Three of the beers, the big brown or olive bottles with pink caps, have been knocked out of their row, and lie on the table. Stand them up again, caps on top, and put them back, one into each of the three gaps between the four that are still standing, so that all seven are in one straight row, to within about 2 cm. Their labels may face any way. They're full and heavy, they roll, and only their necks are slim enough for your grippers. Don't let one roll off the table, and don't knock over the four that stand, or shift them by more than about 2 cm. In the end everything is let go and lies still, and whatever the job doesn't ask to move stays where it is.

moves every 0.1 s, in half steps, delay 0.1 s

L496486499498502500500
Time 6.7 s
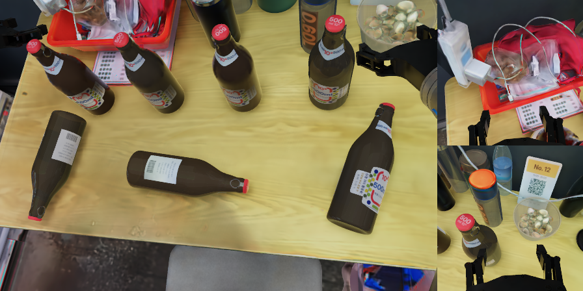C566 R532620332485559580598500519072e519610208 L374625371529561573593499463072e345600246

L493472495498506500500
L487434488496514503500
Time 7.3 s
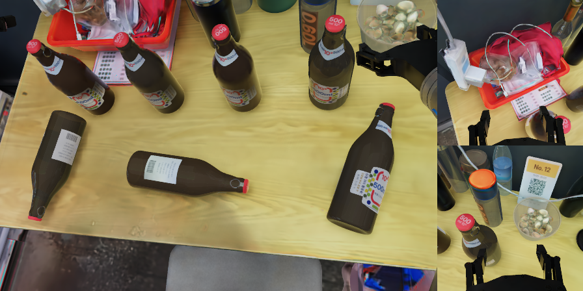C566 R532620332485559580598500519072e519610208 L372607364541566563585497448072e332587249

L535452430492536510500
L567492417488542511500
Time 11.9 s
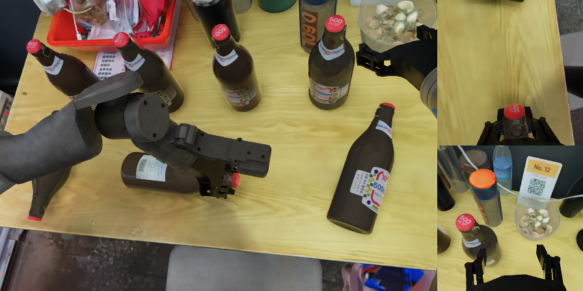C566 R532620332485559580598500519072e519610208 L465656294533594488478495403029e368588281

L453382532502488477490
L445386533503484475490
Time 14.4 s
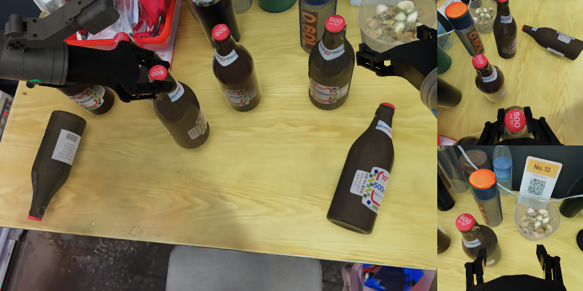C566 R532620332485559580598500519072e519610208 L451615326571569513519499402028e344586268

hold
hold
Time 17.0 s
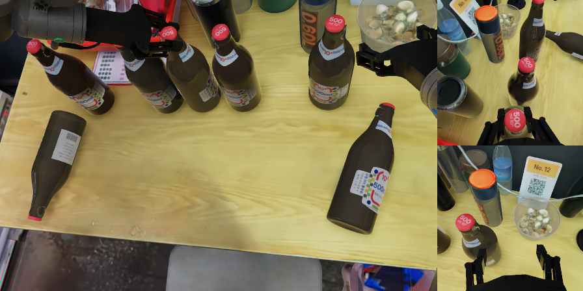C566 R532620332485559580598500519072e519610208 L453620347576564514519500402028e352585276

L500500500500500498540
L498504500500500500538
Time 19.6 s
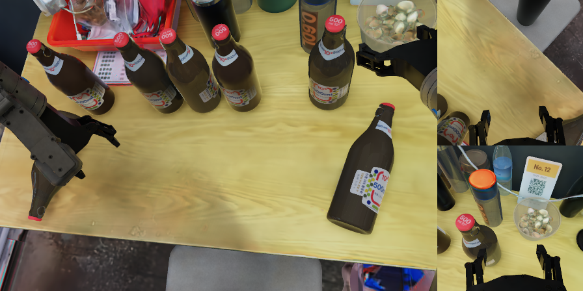C566 R532620332485559580598500519072e519610208 L411636301516596479420500440071e332554275

L393550462500564502500
L391546463498564500500e467480460
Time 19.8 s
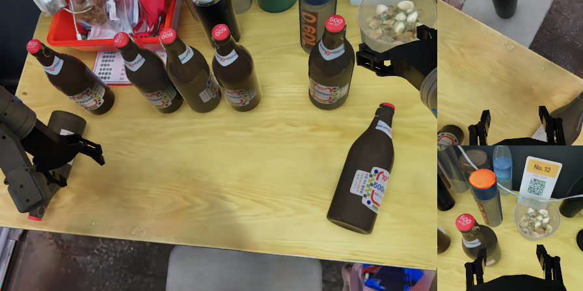C566 R532620332485559580598500519072e519610208 L400641297509597477407500462071e328553270

L382542473498560500500e469476457
L378536480498558502500
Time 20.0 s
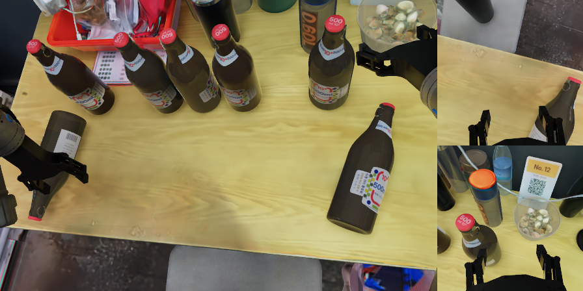C566 R532620332485559580598500519072e519610208 L388646294503597476401500486071e325551266

L390528489500546502500
L407522492502536500500
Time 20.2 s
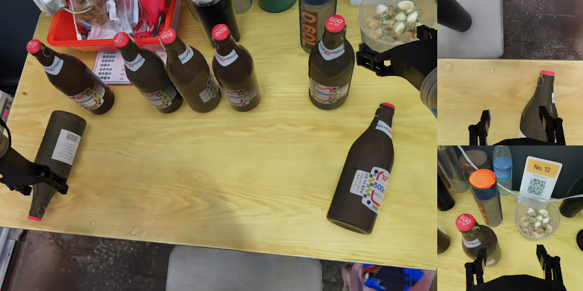C566 R532620332485559580598500519072e519610208 L376649293497597476400499507071e322550261

L435516493502522498500
L460510494500510498500
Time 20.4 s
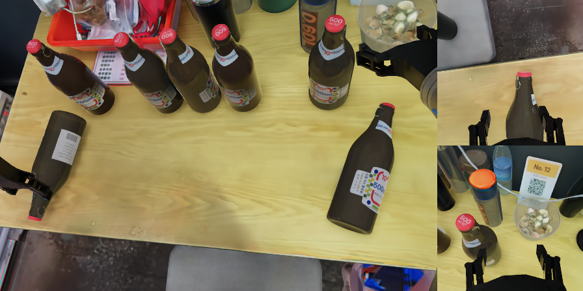C566 R532620332485559580598500519072e519610208 L367651292494597478402499519071e320550257

L484504499
L496500499
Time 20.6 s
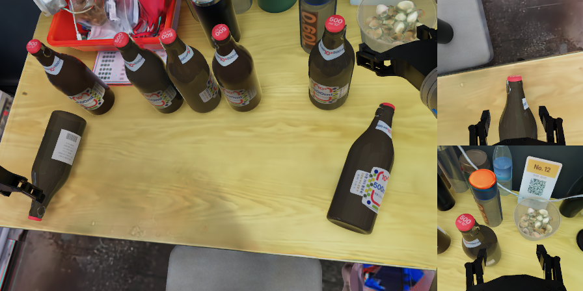C566 R532620332485559580598500519072e519610208 L363652292494597478402499522071e319549255

hold
hold
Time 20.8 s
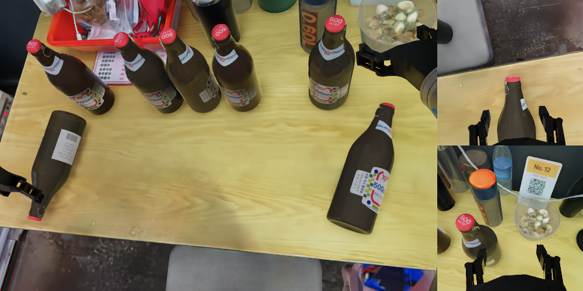C566 R532620332485559580598500519072e519610208 L363652292494597478403499522071e319550255

L499512496
L499524494
L495544483
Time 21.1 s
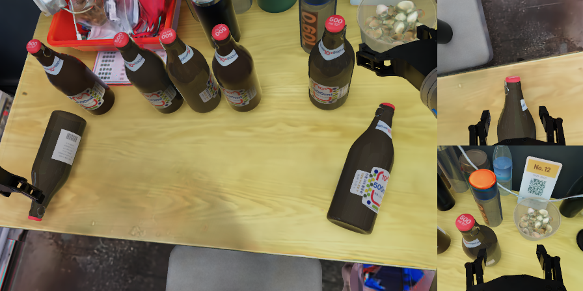C566 R532620332485559580598500519072e519610208 L363653292494597478403499522071e319550254

L495560475
L494558469
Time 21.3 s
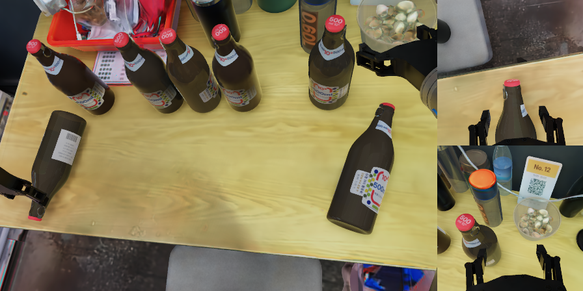C566 R532620332485559580598500519072e519610208 L362657292494598479403499522071e319551255

L496550472
L498536480
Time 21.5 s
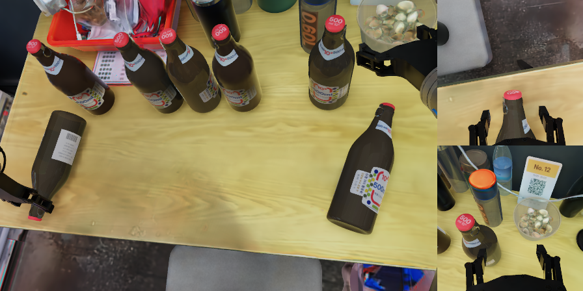C566 R532620332485559580598500519072e519610208 L361664288494598479403499522071e319553255

L499528484
L500516490498500500460
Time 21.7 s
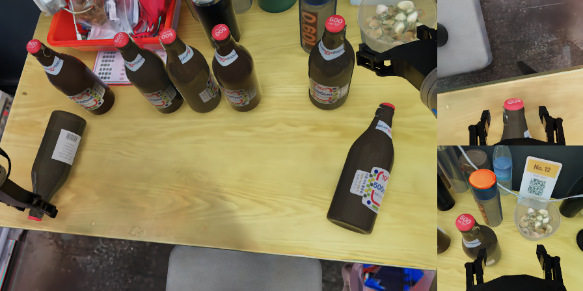C566 R532620332485559580598500519072e519610208 L361667287494597478403499522071e320554255

L501508494498500500460
L502504498500500500460
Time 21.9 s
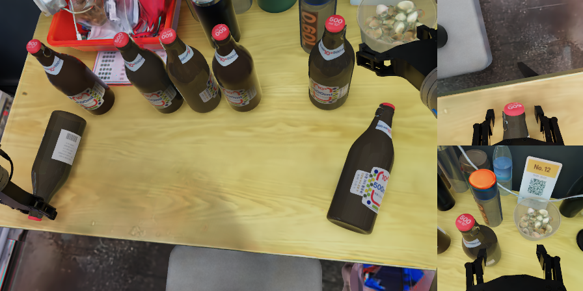C566 R532620332485559580598500519072e519610208 L361668286494597478403499522050e320554256

L501502496500500500460
L501502496500500500472
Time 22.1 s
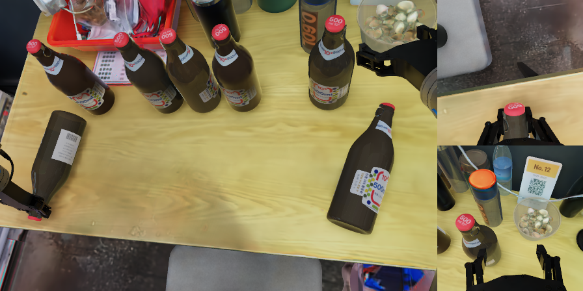C566 R532620332485559580598500519072e519610208 L361669286494597478402499522028e320554256

L501502496500500500472
L501502496500500500472
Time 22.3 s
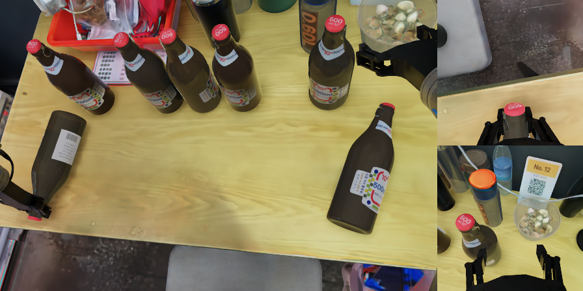C566 R532620332485559580598500519072e519610208 L361669286494597478402499522028e320554256

hold
hold
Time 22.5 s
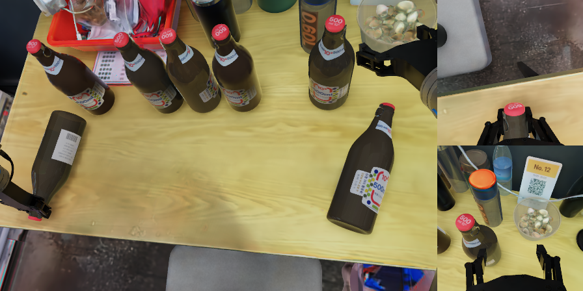C566 R532620332485559580598500519072e519610208 L361669286494597479402499522028e320554256

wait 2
L502484500498500498490
L504466501496500499490
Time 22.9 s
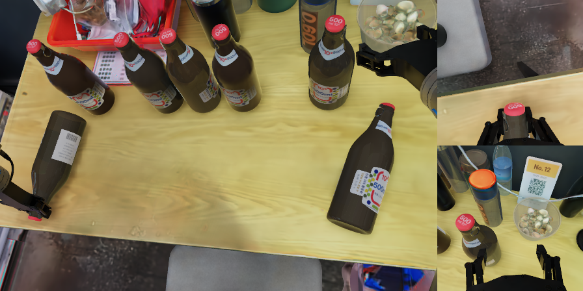C566 R532620332485559580598500519072e519610208 L361668286494597478402499522028e320554255

L513432512494496501490
L521410524493492504490
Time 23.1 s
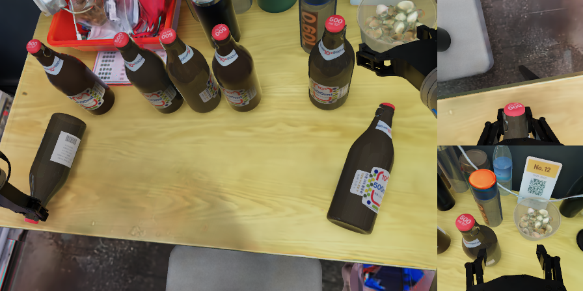C566 R532620332485559580598500519072e519610208 L361664284494596474402500521029e320553255

L536406536494484501490
L546412538494478501490
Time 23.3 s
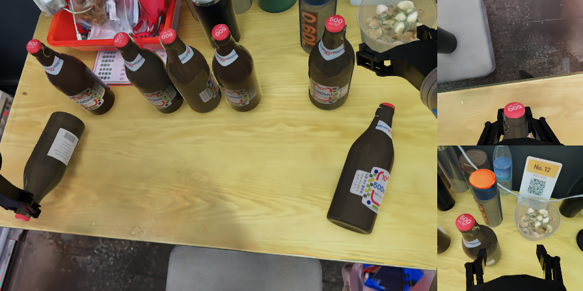C566 R532620332485559580598500519072e519610208 L364655285494595469401499516029e320551256

L560414543492468500490
L571414549490458500490
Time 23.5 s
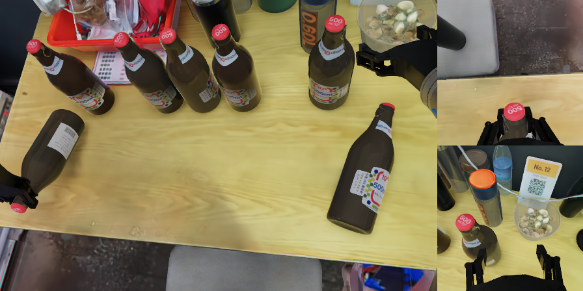C566 R532620332485559580598500519072e519610208 L369647288498594465400500506029e321548259

L574418563490446500490e537438560
L572422573490438500490
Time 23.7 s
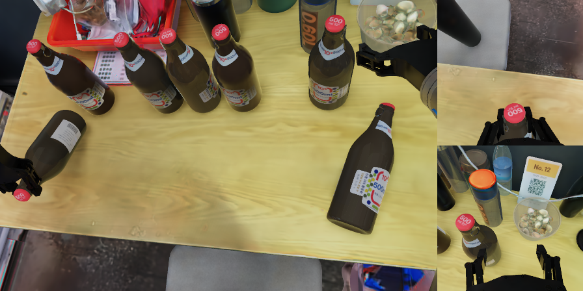C566 R532620332485559580598500519072e519610208 L378639291505591459401500488029e324544265

L555434583491434498490
L543442583491434494490
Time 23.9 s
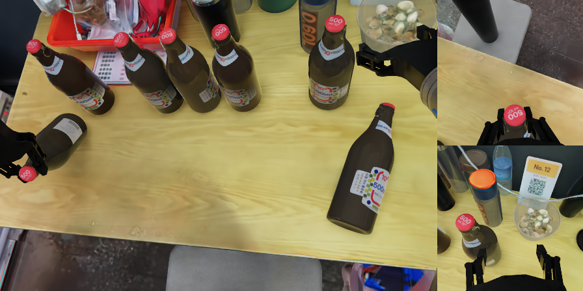C566 R532620332485559580598500519072e519610208 L385631298516589457407500464028e327539269

L524454581490432492490
L512460579492432491490e502478498
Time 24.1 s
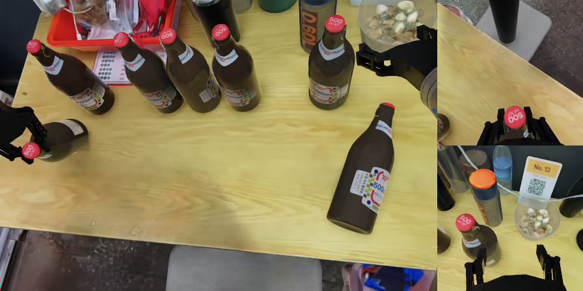C566 R532620332485559580598500519072e519610208 L389627305528586459418499443028e329538271

L495468566494438491490e491482485
L483472558496444491490
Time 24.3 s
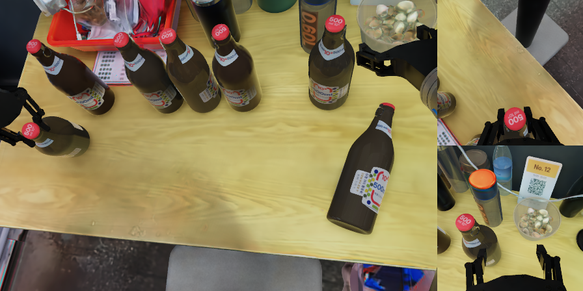C566 R532620332485559580598500519072e519610208 L390624312540584464434499425028e328536270

L484472540496460491490
L487468527498474492490
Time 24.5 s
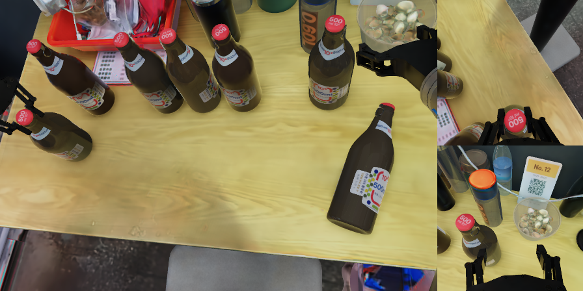C566 R532620332485559580598500519072e519610208 L389622316547582469446499416028e327536269

L513456524500472490490
L532446528500466488490
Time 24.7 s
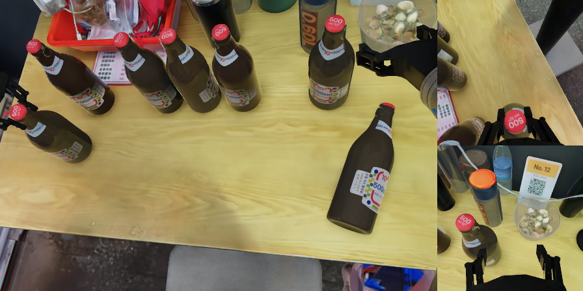C566 R532620332485559580598500519072e519610208 L387620318553580473458498409028e325536266

L562450536500452482490
L578462542502440479490
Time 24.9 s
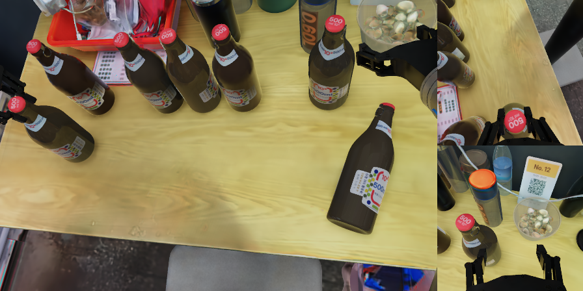C566 R532620332485559580598500519072e519610208 L389617320558579478467497406028e324536264

L579478537503444483490
L574488534504452487490
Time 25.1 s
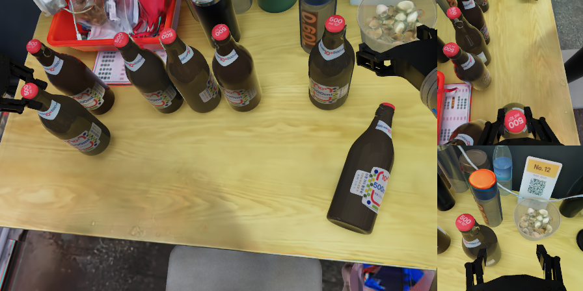C566 R532620332485559580598500519072e519610208 L397615324566575492490499401028e322537260

L555492528503468493490
L534494518502484500490
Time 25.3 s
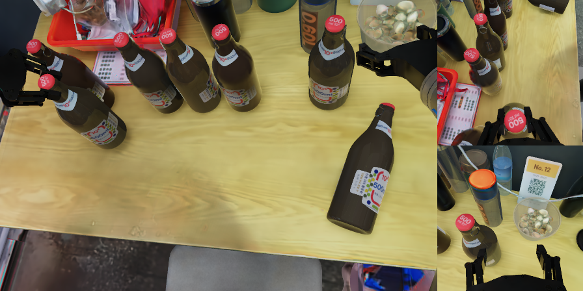C566 R532620332485559580598500519072e519610208 L404615328569572506509499400028e321538259

L519492515502494500490
L512484510
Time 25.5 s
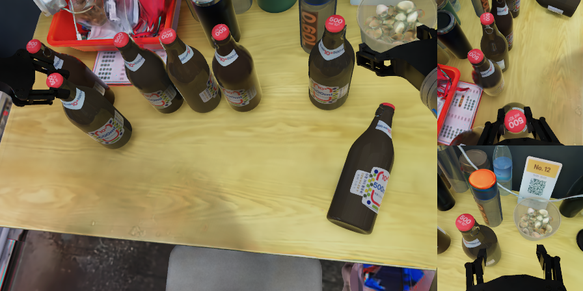C566 R532620332485559580598500519072e519610208 L407616329568573510516499401028e321538259

L508484509
L508482509
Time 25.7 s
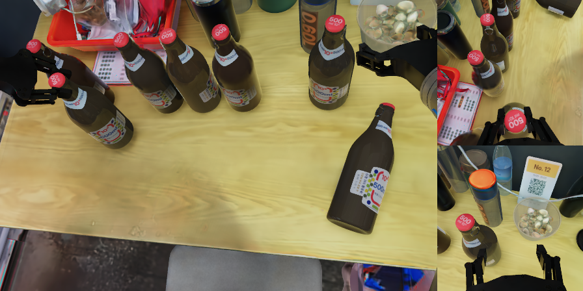C566 R532620332485559580598500519072e519610208 L407616329568573510516498401028e321538260

L508482509
L508482509
L505486507
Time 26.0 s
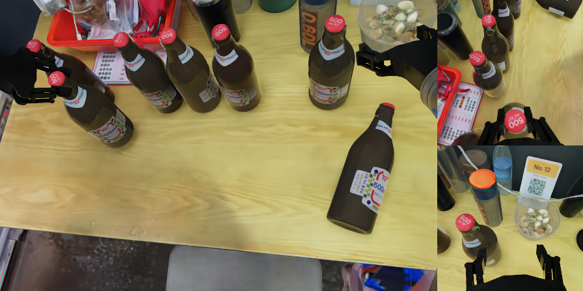C566 R532620332485559580598500519072e519610208 L408616330568573510516499401028e321538260

L503490504
L502494502
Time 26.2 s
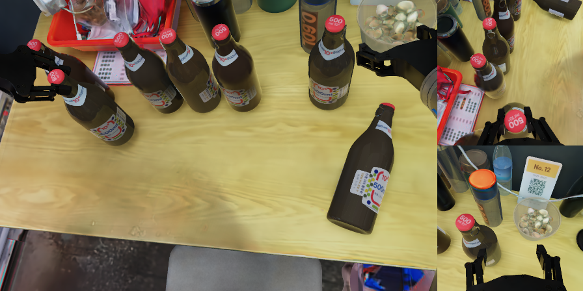C566 R532620332485559580598500519072e519610208 L408615330568572511516499401028e322538260

hold
hold
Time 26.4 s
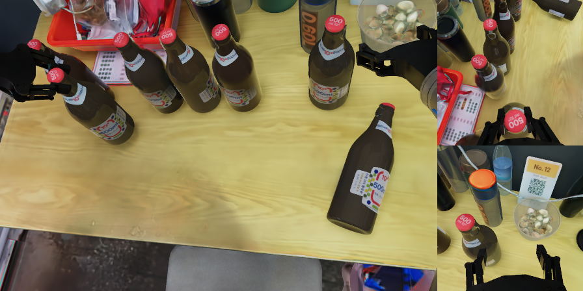C566 R532620332485559580598500519072e519610208 L408614330569572511516500401028e322538260

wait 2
L501500516
L502500530501500496490
L502504551
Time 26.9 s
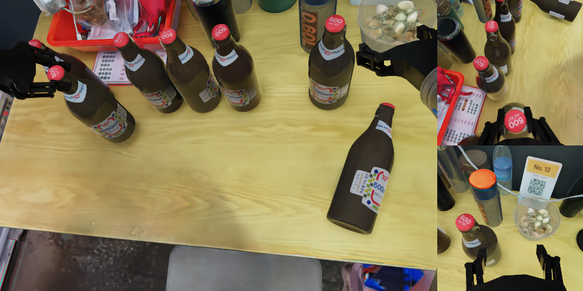C566 R532620332485559580598500519072e519610208 L409614332569571511516500401028e322537261

L502510561499500496490
L506516568
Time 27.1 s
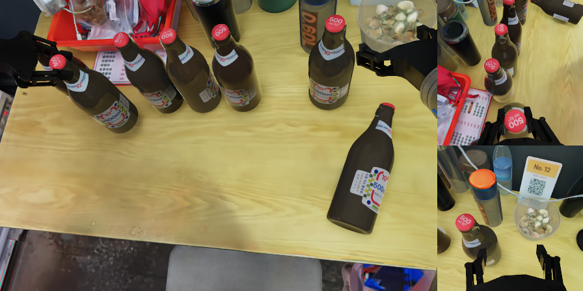C566 R532620332485559580598500519072e519610208 L409614338571570511516500401028e325537265

L505522566
L501528547
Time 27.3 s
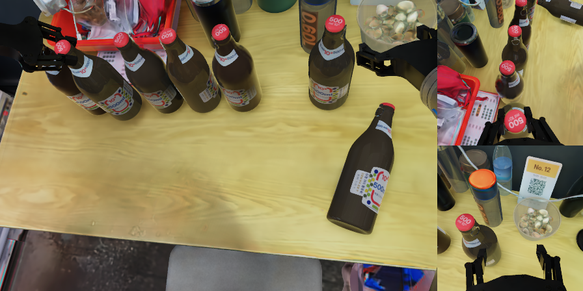C566 R532620332485559580598500519072e519610208 L410615345572569511516500401028e328538270

L500532531e519522523
L500530512e509522513
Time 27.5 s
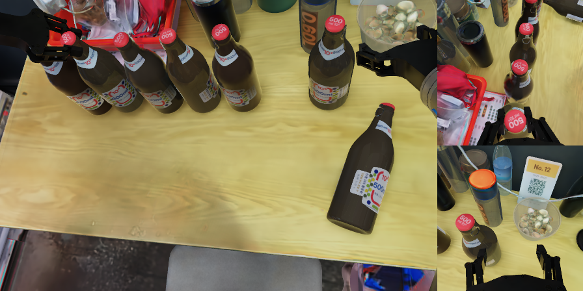C566 R532620332485559580598500519072e519610208 L410617349571569512516500401028e331539274

L501524504
L500514500
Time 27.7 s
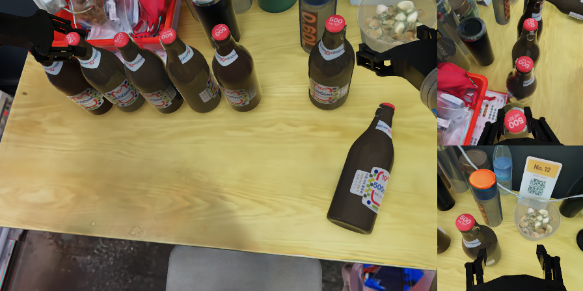C566 R532620332485559580598500519072e519610208 L410620350571569511516500401028e332541275

L498508502
L500504502
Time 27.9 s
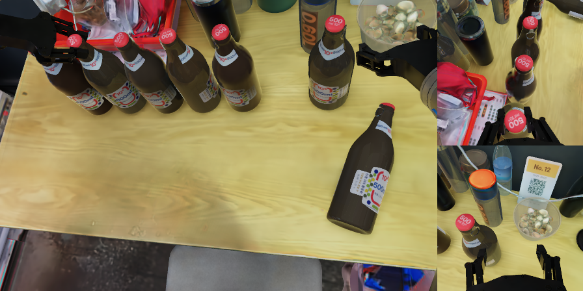C566 R532620332485559580598500519072e519610208 L410621350571569511516500401028e332541276

L500504500
hold
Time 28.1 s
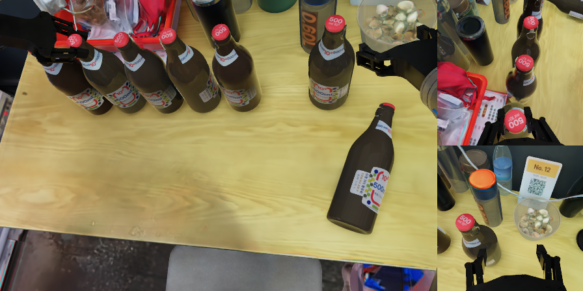C566 R532620332485559580598500519072e519610208 L410621350571569511516500401028e332541276

L500504500
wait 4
L500502500500500500540
L500502500500500500540
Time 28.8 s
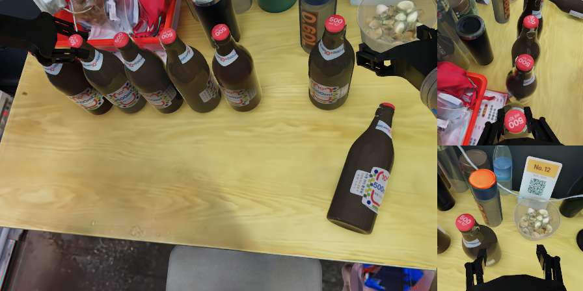C566 R532620332485559580598500519072e519610208 L410621351571569511516500401031e332541276

L498504498500498500539
L495510497498498500518
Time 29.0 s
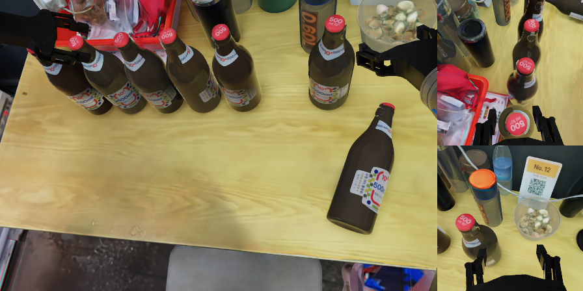C566 R532620332485559580598500519072e519610208 L411620351572569512516501401060e332541276

L495508495498500500505
L495508495
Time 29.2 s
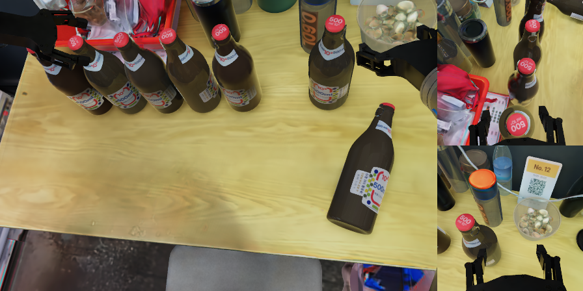C566 R532620332485559580598500519072e519610208 L411620351572568512516501401071e332541276

L497506496
L498504498
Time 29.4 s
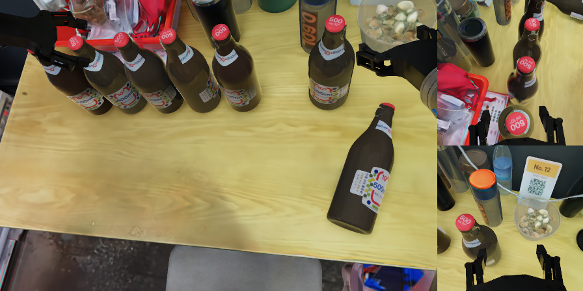C566 R532620332485559580598500519072e519610208 L410620351572569512516500401072e332542276

hold
hold
